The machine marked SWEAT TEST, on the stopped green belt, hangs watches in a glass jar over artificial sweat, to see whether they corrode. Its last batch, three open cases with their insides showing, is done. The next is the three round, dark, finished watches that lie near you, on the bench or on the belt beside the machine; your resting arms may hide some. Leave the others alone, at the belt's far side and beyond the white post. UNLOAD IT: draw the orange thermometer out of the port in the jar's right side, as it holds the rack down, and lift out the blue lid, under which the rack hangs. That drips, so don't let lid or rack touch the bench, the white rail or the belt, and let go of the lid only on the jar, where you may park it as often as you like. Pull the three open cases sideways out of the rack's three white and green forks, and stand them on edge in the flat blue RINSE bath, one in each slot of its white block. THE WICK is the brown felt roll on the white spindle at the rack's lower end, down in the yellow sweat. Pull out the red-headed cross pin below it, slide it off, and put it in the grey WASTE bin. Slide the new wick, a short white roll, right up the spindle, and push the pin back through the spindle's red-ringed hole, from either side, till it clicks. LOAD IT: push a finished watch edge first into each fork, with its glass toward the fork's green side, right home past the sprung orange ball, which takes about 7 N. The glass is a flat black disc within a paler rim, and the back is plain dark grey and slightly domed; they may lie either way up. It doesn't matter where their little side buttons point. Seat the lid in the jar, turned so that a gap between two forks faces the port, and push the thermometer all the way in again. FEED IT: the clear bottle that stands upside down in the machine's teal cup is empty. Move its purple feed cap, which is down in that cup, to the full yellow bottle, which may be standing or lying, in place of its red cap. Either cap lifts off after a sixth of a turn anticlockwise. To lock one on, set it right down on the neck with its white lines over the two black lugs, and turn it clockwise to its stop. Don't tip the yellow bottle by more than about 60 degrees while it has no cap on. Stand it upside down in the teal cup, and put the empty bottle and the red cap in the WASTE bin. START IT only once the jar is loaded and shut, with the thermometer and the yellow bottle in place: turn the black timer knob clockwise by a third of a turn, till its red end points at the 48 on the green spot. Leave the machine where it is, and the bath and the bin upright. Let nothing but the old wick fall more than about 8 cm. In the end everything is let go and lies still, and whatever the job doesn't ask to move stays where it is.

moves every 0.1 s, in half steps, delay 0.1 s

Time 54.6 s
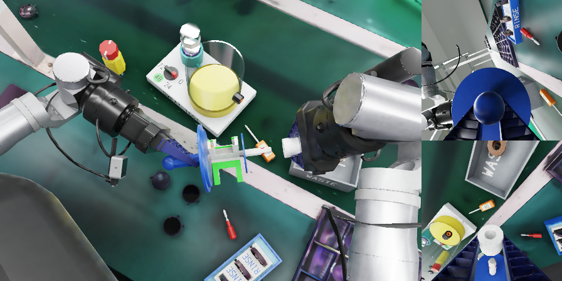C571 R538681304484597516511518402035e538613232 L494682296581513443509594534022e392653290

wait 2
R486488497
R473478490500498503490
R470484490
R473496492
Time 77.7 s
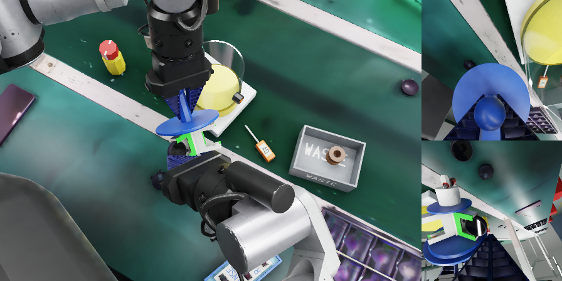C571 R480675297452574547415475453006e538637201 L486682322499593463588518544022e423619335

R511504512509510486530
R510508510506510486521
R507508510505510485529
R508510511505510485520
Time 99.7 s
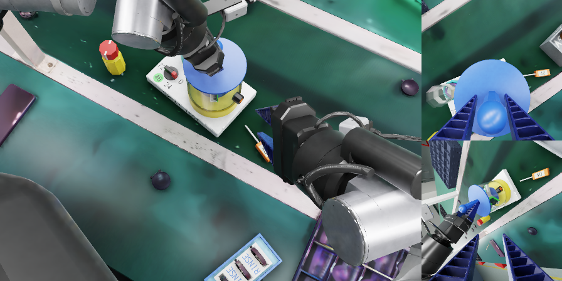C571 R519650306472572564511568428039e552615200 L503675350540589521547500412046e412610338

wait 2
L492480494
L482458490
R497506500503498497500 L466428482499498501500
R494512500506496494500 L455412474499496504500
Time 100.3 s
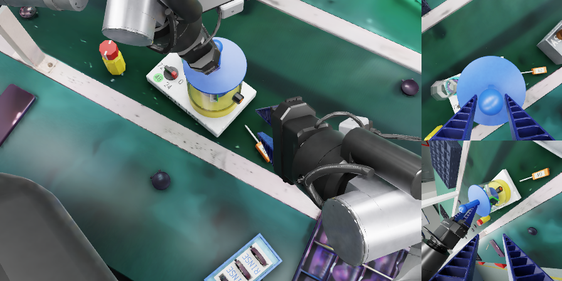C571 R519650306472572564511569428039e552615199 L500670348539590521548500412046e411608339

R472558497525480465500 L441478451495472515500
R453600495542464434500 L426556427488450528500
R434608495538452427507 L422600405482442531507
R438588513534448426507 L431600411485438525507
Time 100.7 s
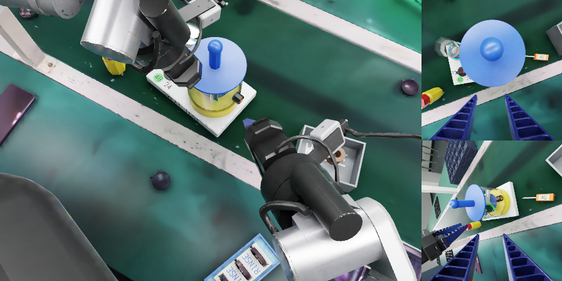C571 R515663307483564575547572449041e549623195 L487670336521595523570502428047e412607339

R451558539528446428507 L439600408486438520508
R458544549520444431500e486508555 L445594409486438514505e522546482
R480510575514440434505e504462591 L458586410484440507506e507534485
R487492590507436438500 L465578412484444504500
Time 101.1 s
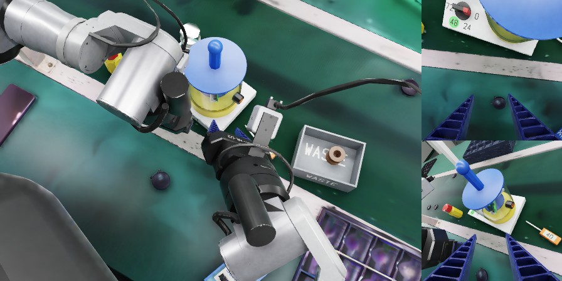C571 R505674316482558580591540491049e546626202 L475690318500599517595505469056e417620335

R505462603507436446505 L477570413482448498506
R510470568502462470500 L488540450487472498500
R523468564500472477500 L492536455487472496500e485512493
R506476552500470480500 L498524469490478496500e492500500
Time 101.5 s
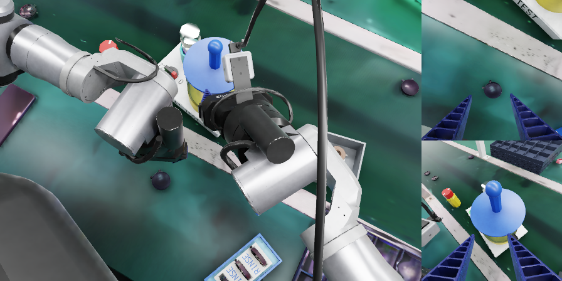C571 R503669331471562573595511529054e546610221 L472701304498600505600502499062e416627331

R514460561503474483500e471478553 L491520476493488498500
R513468551499476487500e464494552 L500514480494486497500
R511476534500488494500 L497512483496490499500
R511490514 L499504493
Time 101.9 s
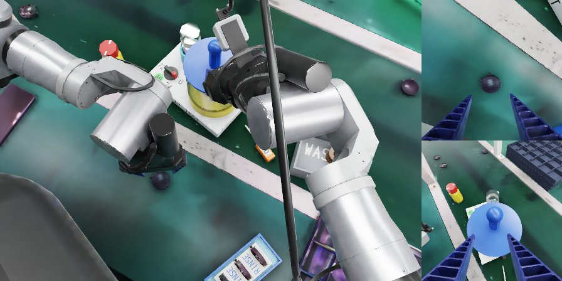C571 R504663341464565566588500548054e541605232 L472705299500600500599500511062e414628330

R506500500
hold
hold
R493522518499500501494 L500518500
R484546532499500501494 L500538497
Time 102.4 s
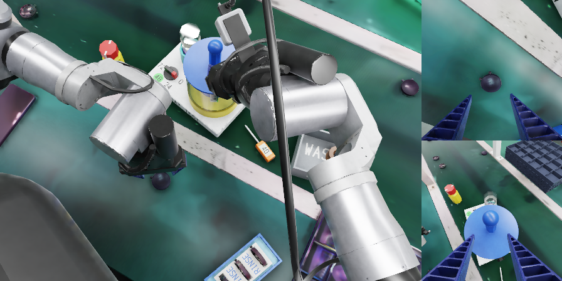C571 R505663343464566566588499548053e539605234 L472706298500600500599500512062e413629330

R477556542500502503487 L496548496499500501493
R481556546500504500490 L496546496499500501493
R485540537500502500491 L496532499499500501494
R493524524 L496522499
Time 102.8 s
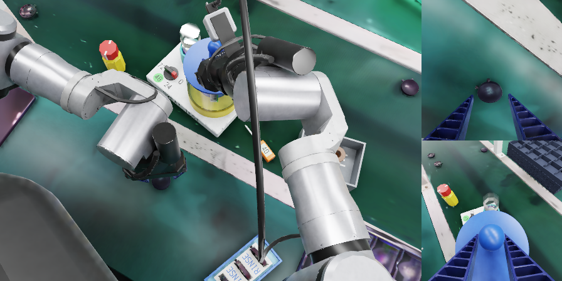C571 R499673351464565566587500549039e530610241 L472714298501600499599499512056e413632328

R504512513499504501462 L499510501501500501477
R500506503499502501463 L499504499501500501478
R503500500500500500478 L499502499500500500487
R503500500500500500479 L499500501500502500492
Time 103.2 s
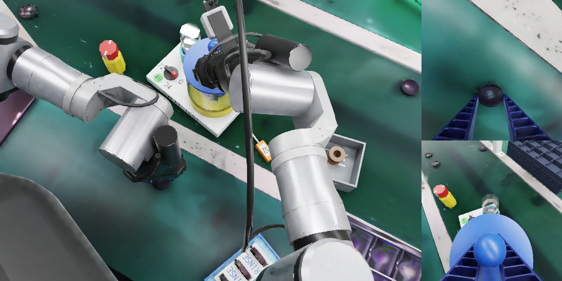C571 R499675353464566566588500548022e525612244 L472716297500600499599500512042e413633327

R503500500500502500479 L499500501500502500492
R501500501500502500479 L499500501500500500492
hold
hold
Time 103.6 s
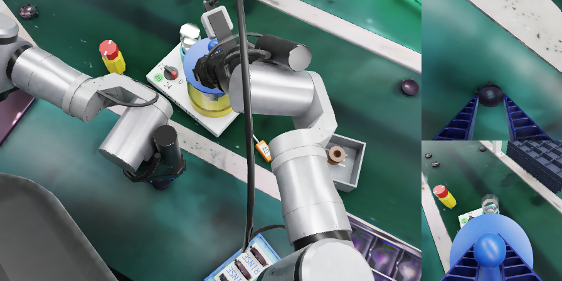C571 R499675353464566566588500547022e525612243 L472716297500600499599500511042e413633327

hold
hold
R500482500 L500496500
R500464500 L500492500
R499426501 L500482500
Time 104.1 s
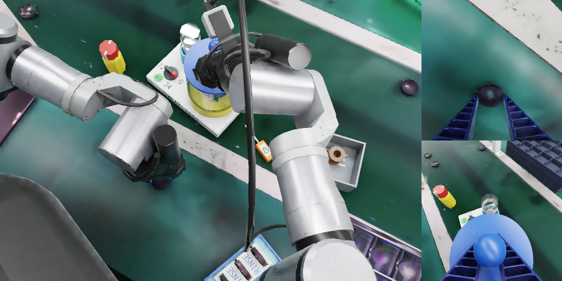C571 R499674353465566566589501547022e526610243 L471716297500600499599500511042e413632327

R496402501 L503474500
R496388504 L504470501
R494388503 L504470501
R492392500501500504490 L501464499
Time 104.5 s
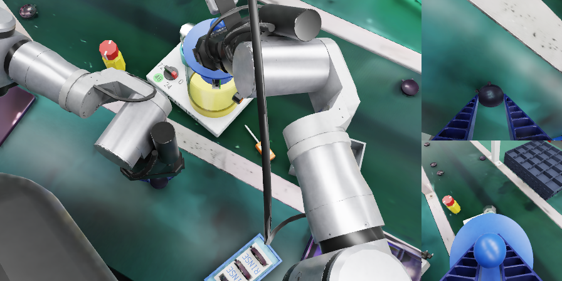C571 R500656353465566566589500547022e531601243 L471711297500600499599500511042e413631328

R492396497498502507490 L500458494497498500490
R486430477481518527490 L495426474491488503490
R482460459468532545490 L489396457486478505490
R483486445458538552490 L490382449483476505490
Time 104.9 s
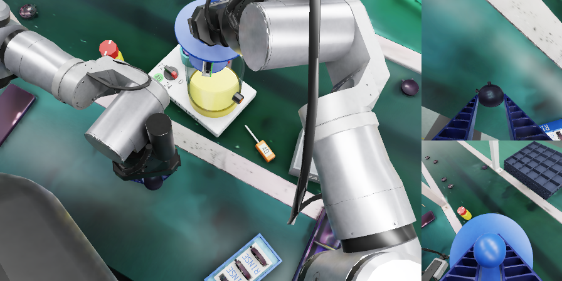C571 R498640349462568563591518536022e533592242 L469699293497600494598504518042e414627331

R480492442452542554490 L490382452483474505490
R480498439447542551490 L492388455483474508490e522442529
R483502436445542550490 L494394459483474508490e523432533
R486504436443544547490e510514490 L495402466484472510490
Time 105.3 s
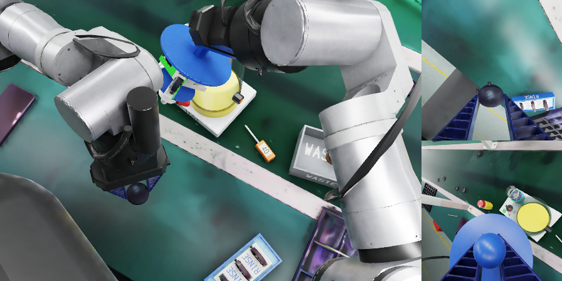C571 R494640337453573550581558493022e535591240 L466676282492597479592515536042e417620335

R486508433440542544490e509518492 L496406465484472512490
R481508432437540541490 L498414469486470514490e514442517
R483510430434540538490 L502420473484470512490e507436519
R489516428430540531490 L503428477486470514490
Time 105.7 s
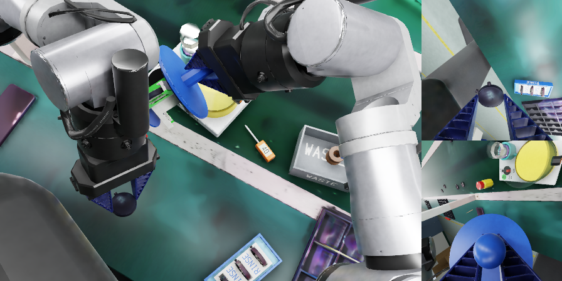C571 R491642322443575532551564442022e537593239 L464657274488593465580530552042e420609339

R489520425427540528490 L506432477486468517490
R489522425425538526490 L507438482484468518490
R489524422422536523490 L509444486484468518490e490462507
R489526422420534518490 L513452490486468520490e487464507
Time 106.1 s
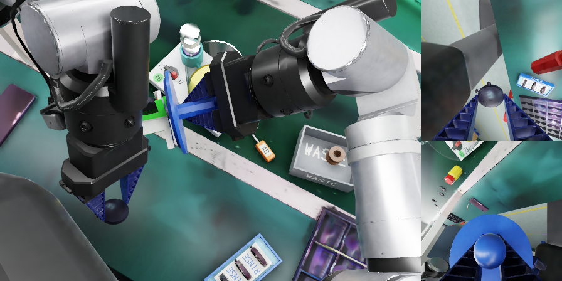C571 R489646307434575509518527405022e537596238 L464644269486586451561547564042e420602340

R489528419419530514490e490530504 L511458495486468520490
R490530418415528507490 L514464497484468521490
R487530418415526504490 L517468500484468521490
R489530419418522499490 L520478503485468522490
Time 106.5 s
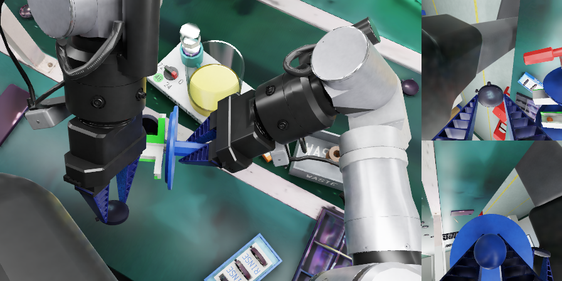C571 R487652290428566481494467406022e534601240 L466635268486578439537562569042e418598341

R492532419418518496490 L518486507484468524490
R494518450451510498490 L513510510488480514490
R498508480482502498490 L510528513496492504490
R499498496 L504522507
